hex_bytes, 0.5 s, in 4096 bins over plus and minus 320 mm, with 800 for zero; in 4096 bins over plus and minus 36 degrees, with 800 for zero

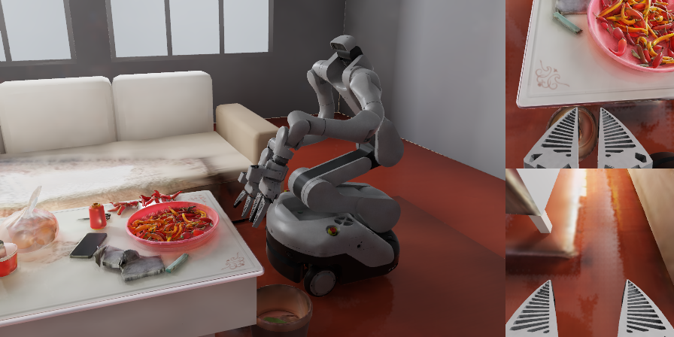R -72 1021 2138, -48 86 -18, -37 -2 93, 119. L 6 748 1481, -36 93 -10, -27 0 96, 35. Base. Camera 836, 0 34 94, 100 0 0

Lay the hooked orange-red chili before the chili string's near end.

800800800800800800020800800800800800800B428867A9800
